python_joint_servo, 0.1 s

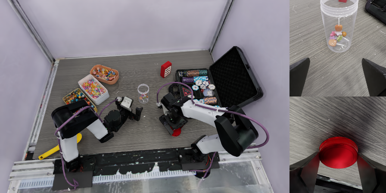R joints 32 75 35 -43 1 2, 145 -212 17, 11 7 -99, 51 -86 0, 64. L joints -55 110 24 80 -20 -1, 286 -1 68, 82 -56 -11, -57 -82 -1, 91. Camera -194 -40 894, 54 -2 -84, -7 -100 -2
right.servo_j([0.562, 1.303, 0.605, -0.747, 0.010, 0.033])
right.gripper.move(0.064)
left.servo_j([-0.963, 1.922, 0.422, 1.391, -0.355, -0.023])
left.gripper.move(0.091)

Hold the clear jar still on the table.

right.servo_j([0.567, 1.116, 0.666, -0.828, 0.009, 0.037])
right.gripper.move(0.023)
